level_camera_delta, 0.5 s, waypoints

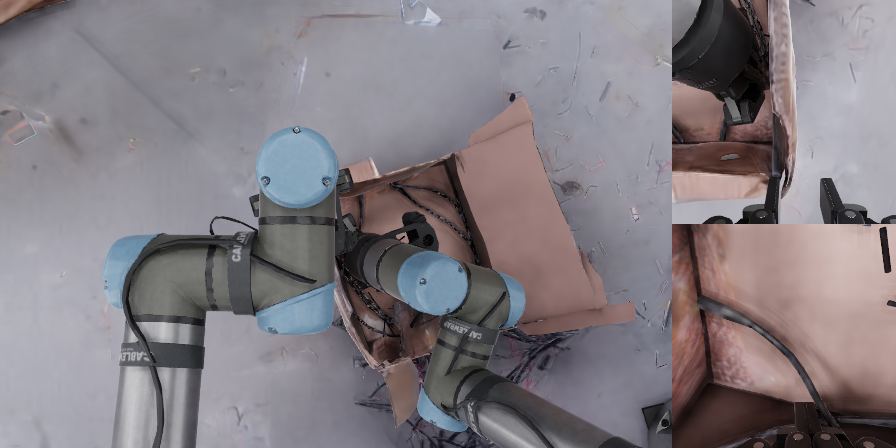R -82 1029 -17, -45 88 14, 32 31 -89, 0. L -120 857 48, -13 99 -7, -95 -14 -29, 29. Camera 1062, -8 100 2, 100 8 0

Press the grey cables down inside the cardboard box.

R502504497487500495499 L430461479508525482500
